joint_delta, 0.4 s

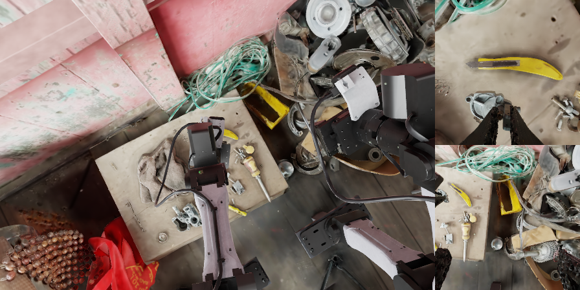R joints -13 78 99 -85 -7 -13, 277 -209 335, 45 3 -89, 3 -100 -2, 94. L joints -20 105 63 -26 6 14, 373 14 65, 32 -24 -92, -58 -81 1, 13. Camera 290 46 911, 9 -5 -99, -51 -86 0

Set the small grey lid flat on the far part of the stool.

L496621682426433352487
